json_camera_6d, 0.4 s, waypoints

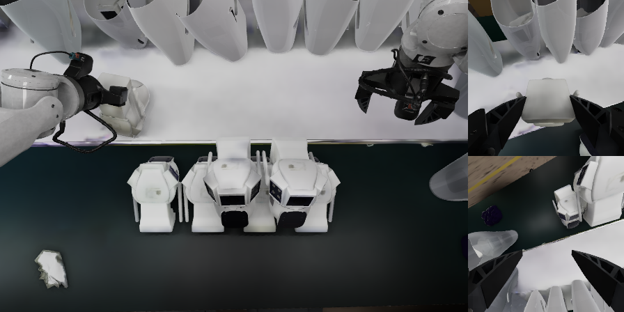R 301 -85 634, 11 43 90, -93 -27 24, 90. L -291 -157 784, 14 -28 95, 97 23 -8, 77. Camera 851, 0 -34 -94
{"right": {"position": [0.301, -0.085, 0.634], "rotation": [-0.348, 0.862, -0.369, -0.931, -0.271, 0.245], "gripper": 0.090}, "left": {"position": [-0.291, -0.157, 0.784], "rotation": [0.195, -0.932, -0.305, 0.971, 0.227, -0.075], "gripper": 0.077}}

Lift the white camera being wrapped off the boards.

{"right": {"position": [0.300, -0.085, 0.634], "rotation": [-0.347, 0.862, -0.370, -0.931, -0.270, 0.244], "gripper": 0.089}, "left": {"position": [-0.290, -0.156, 0.785], "rotation": [0.197, -0.930, -0.309, 0.971, 0.229, -0.070], "gripper": 0.090}}
